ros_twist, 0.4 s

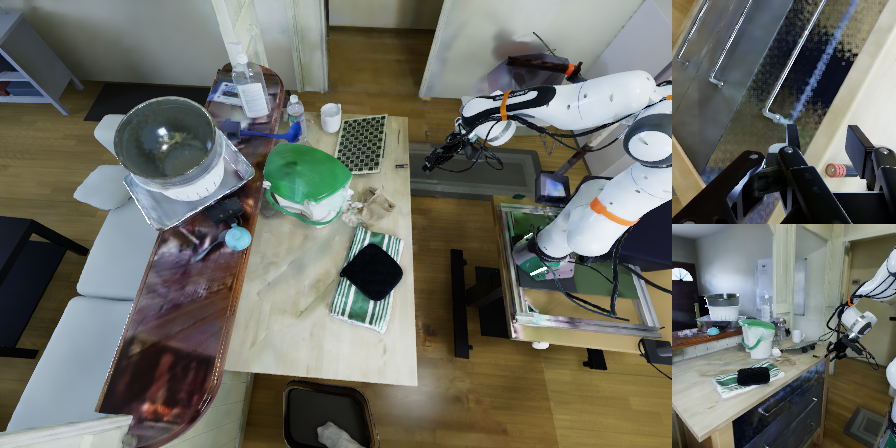R 433 -260 32, 53 28 -80, 64 48 60, 40. Camera 706 513 1014, 5 -45 -89, -99 -11 0

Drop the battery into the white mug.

twist: {linear: {x: 0.068, y: -0.028, z: 0.059}, angular: {x: -0.61, y: -0.01, z: 0.80}}
gripper: {position: 0.040}
